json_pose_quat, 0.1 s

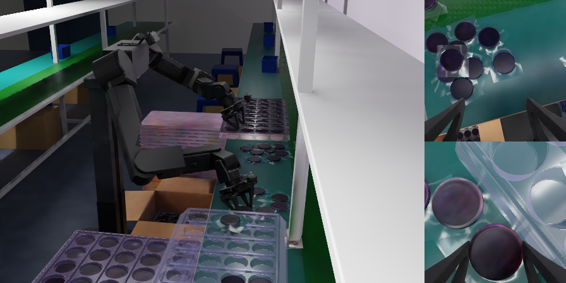R 473 -354 14, 38 -31 -87, -64 -77 0, 62. L 432 159 153, 49 -14 -86, -26 -97 1, 75. Camera 518 -1829 799, -10 93 -34, 99 10 0
{"right": {"position": [0.473, -0.354, 0.014], "rotation": [0.086, 0.910, -0.328, 0.241], "gripper": 0.062}, "left": {"position": [0.432, 0.159, 0.153], "rotation": [0.037, 0.957, -0.126, 0.259], "gripper": 0.075}}

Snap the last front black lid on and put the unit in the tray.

{"right": {"position": [0.474, -0.354, 0.016], "rotation": [0.087, 0.909, -0.327, 0.242], "gripper": 0.051}, "left": {"position": [0.433, 0.159, 0.153], "gripper": 0.076}}
